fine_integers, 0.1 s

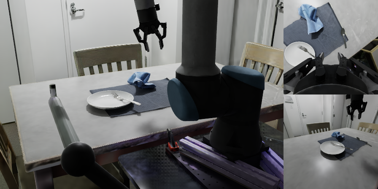R 483 18 241, -10 -20 -97, -56 -80 22, 47. Camera -596 600 504, 84 -41 -36, -44 -90 0
48306,1849,24081,27882,-8671,-593,4658

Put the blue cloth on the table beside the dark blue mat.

53687,2995,20242,27327,-7695,-847,4629
